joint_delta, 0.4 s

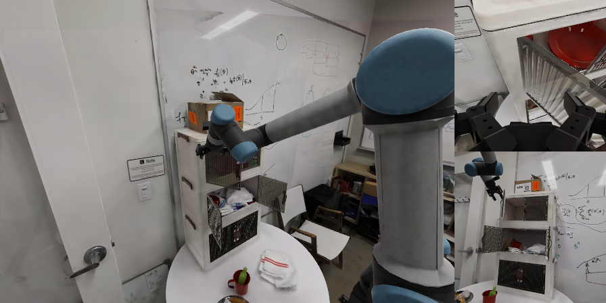R joints -163 -77 104 -157 -111 23, 629 238 751, 68 -17 -71, -24 -97 0, 85. Camera -73 581 1016, 82 -49 -30, -52 -85 -1

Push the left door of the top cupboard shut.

R429474541443632353501
